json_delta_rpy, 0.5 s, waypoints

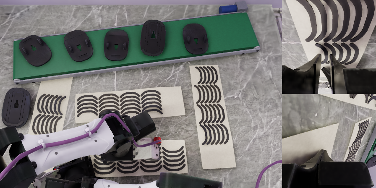R 159 151 14, 62 34 -71, 69 19 70, 0. L 167 76 22, 1 0 -100, -100 -6 -1, 16. Camera 2 -5 863, 39 -1 -92, 3 -100 2

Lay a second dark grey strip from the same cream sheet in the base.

{"right": {"position": {"x": -0.8, "y": -3.9, "z": -8.9}, "rotation": {"roll": -1.0, "pitch": 1.5, "yaw": -0.4}}, "left": {"position": {"x": -1.2, "y": 5.5, "z": -7.6}, "rotation": {"roll": 2.3, "pitch": 1.1, "yaw": -0.5}}}
